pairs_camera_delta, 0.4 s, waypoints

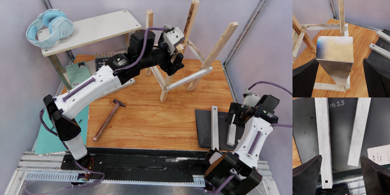R 430 120 780, 13 2 99, 96 24 -13, 69. L 122 -156 635, 86 -29 42, 45 82 -35, 70. Camera 846, 3 -57 -82

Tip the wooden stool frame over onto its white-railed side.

R: position x=+0 y=+0 z=+0 rotation rx=+0.0 ry=+0.0 rz=+0.0 grip=-1 | L: position x=+7 y=-3 z=+6 rotation rx=-0.3 ry=-1.1 rz=-1.1 grip=-1
